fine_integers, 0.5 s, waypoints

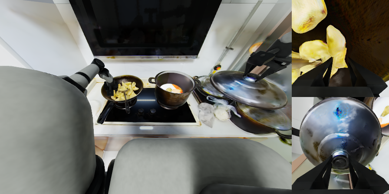R 382 -409 365, 0 0 -100, 94 34 0, 42. L 575 340 101, 11 18 -98, -21 97 15, 42. Base. Camera 64 61 561, 70 0 -71, 0 -100 0
38162,-40893,36531,17978,25758,-40,4224,57485,33972,10105,-3062,29906,2523,4160,0,0,0

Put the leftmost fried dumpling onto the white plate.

38162,-40893,36531,17977,25756,-42,0,57668,34029,9553,-3129,29885,2541,3272,0,0,3
